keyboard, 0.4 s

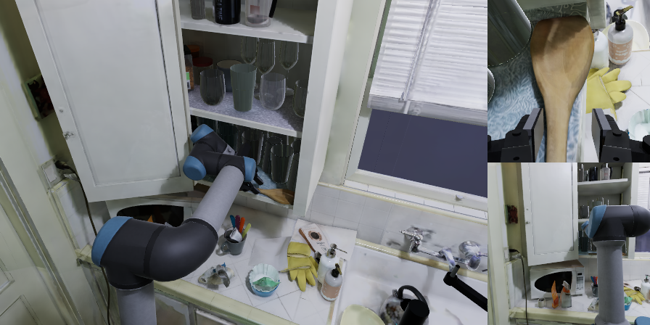R 54 786 957, 69 73 -7, -31 21 -93, 36. Camera 1192, 0 58 81, 100 -1 0

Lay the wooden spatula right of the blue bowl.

> d2 f1 w3
